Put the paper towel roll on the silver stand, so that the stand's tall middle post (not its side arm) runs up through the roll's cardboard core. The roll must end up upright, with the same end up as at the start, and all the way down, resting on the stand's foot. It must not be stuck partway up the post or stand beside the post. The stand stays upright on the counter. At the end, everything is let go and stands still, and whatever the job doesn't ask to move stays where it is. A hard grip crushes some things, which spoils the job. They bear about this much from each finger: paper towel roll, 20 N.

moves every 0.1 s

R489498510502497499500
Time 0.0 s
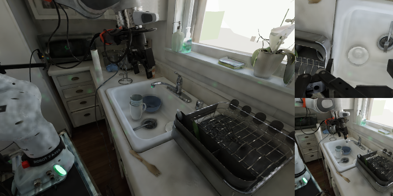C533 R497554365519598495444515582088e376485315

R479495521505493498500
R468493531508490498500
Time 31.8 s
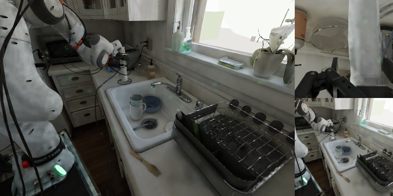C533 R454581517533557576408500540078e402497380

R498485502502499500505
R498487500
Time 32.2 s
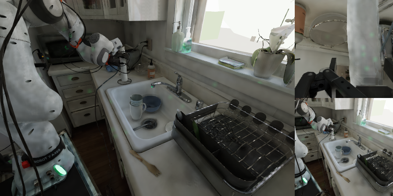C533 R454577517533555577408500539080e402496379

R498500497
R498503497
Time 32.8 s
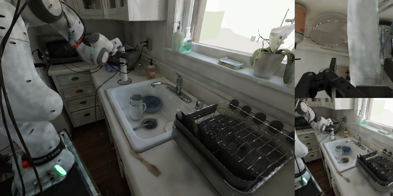C533 R454576516533555577408500539080e401495378

R480468454
R475461445
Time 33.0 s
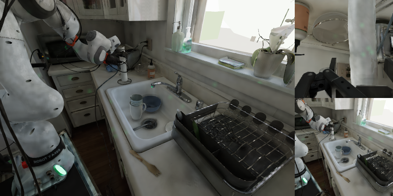C533 R452571511534554577408500540080e399491372

R473461441
R471463439
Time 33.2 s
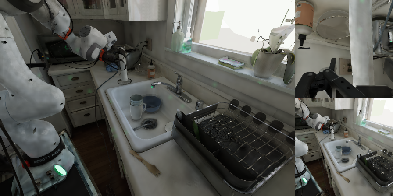C533 R449565503535554577409500541080e396487364

R476478456498498502500
R482489471498497501500e506489469
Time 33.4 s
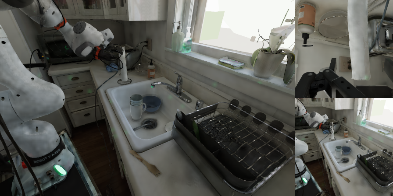C533 R446561497534554577409499541080e396485358

R488496483498497500500
R494499493498498499500
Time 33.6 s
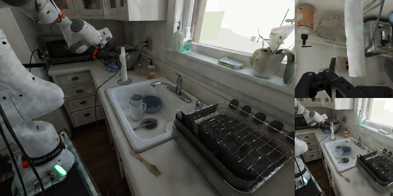C533 R444560494532555577408498540080e397484354

R499502497
R500502499
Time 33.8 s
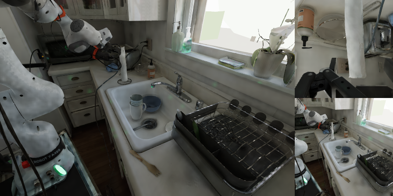C533 R444561493532556577408498539080e398483354

hold
R500498503
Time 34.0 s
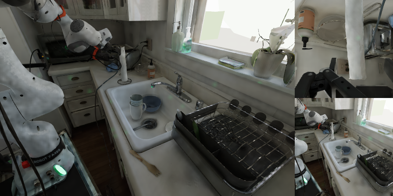C533 R444561493532556577408498539080e397483354

R500497504
R501497504
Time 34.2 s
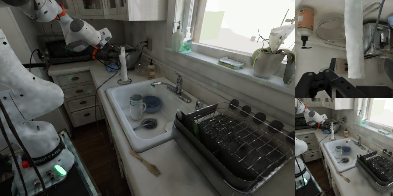C533 R444560493531556577408499539080e397483354

R502499503
R502501503
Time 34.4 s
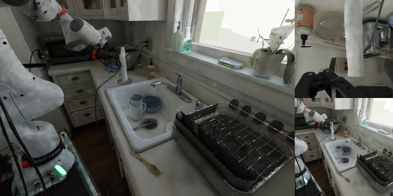C533 R444560493532555577408499539080e397484354

R502502502
R501503501e500500500
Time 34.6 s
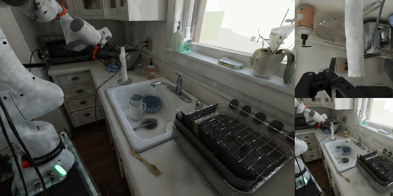C533 R444560494532555577408500539080e397484355

hold
hold
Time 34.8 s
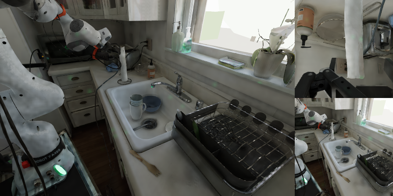C533 R444561494532556577408500539080e396484355

R502499499
R502498499
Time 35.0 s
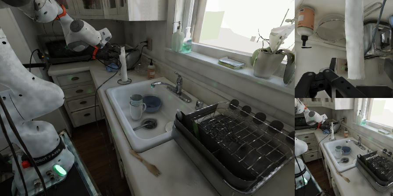C533 R444561494532556576408500539080e396484355

R501497499
R500498499
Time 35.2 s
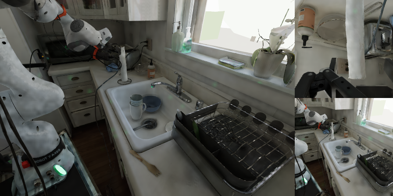C533 R444561494533556576408500539080e396484355

R499498499
R499498499
